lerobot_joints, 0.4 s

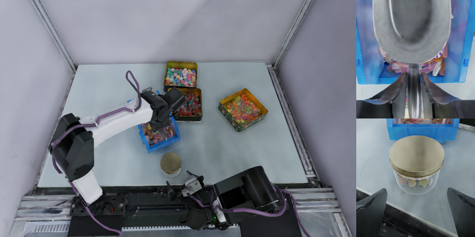R joints 106 116 21 76 79 19, 87 4 55, 90 43 -6, 43 -90 0, 83. L joints -47 101 79 -57 -29 -71, 281 80 128, 48 18 -86, 44 -90 5, 17. Camera -142 16 859, 53 -2 -85, -3 -100 1
{"right_j1.pos": 105.6, "right_j2.pos": 116.4, "right_j3.pos": 21.2, "right_j4.pos": 76.0, "right_j5.pos": 78.8, "right_j6.pos": 18.7, "right_grip.pos": 99, "left_j1.pos": -47.0, "left_j2.pos": 100.6, "left_j3.pos": 79.1, "left_j4.pos": -56.7, "left_j5.pos": -29.3, "left_j6.pos": -70.6, "left_grip.pos": 20}

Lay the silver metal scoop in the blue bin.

{"right_j1.pos": 105.6, "right_j2.pos": 116.4, "right_j3.pos": 21.2, "right_j4.pos": 76.0, "right_j5.pos": 78.8, "right_j6.pos": 18.7, "right_grip.pos": 100, "left_j1.pos": -46.6, "left_j2.pos": 101.6, "left_j3.pos": 73.6, "left_j4.pos": -49.8, "left_j5.pos": -29.7, "left_j6.pos": -70.7, "left_grip.pos": 0}
